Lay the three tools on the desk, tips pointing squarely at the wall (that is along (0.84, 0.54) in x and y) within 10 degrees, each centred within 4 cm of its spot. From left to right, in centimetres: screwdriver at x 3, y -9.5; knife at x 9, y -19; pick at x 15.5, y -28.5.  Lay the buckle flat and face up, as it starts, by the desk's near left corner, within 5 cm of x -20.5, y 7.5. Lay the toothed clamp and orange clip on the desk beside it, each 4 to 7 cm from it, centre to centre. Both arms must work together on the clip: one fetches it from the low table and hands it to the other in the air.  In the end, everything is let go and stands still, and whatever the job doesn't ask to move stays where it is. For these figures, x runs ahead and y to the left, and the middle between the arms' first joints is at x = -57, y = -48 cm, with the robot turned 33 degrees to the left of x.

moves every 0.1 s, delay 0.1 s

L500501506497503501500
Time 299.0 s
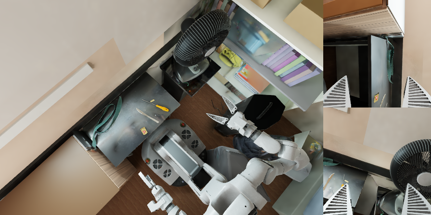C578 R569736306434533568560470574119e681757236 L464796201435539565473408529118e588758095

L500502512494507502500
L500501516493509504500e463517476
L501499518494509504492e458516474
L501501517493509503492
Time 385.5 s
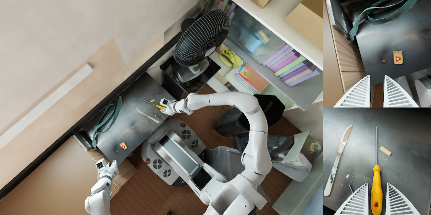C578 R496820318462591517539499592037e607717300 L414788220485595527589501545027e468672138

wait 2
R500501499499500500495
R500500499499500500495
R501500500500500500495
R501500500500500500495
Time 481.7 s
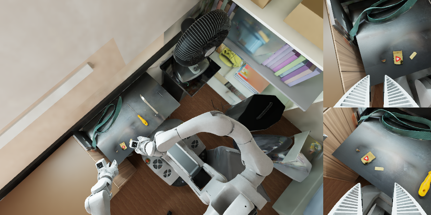C578 R454792250460591508519499598069e560698278 L414788220485595527589501545027e468672138

done
